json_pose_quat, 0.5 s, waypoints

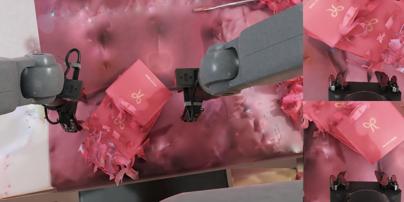R 352 -89 33, 1 21 -98, 100 -2 1, 72. L 354 170 26, -6 -17 -98, -97 23 2, 71. Camera 116 16 1076, 24 -3 -97, -11 -99 0
{"right": {"position": [0.352, -0.089, 0.033], "rotation": [0.071, -0.711, -0.696, -0.077], "gripper": 0.072}, "left": {"position": [0.354, 0.170, 0.026], "rotation": [0.079, 0.621, -0.779, 0.049], "gripper": 0.071}}

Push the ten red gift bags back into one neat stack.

{"right": {"position": [0.413, -0.091, 0.036], "rotation": [0.083, -0.579, -0.809, -0.057], "gripper": 0.070}, "left": {"position": [0.310, 0.178, 0.026], "rotation": [0.067, 0.747, -0.658, 0.068], "gripper": 0.070}}
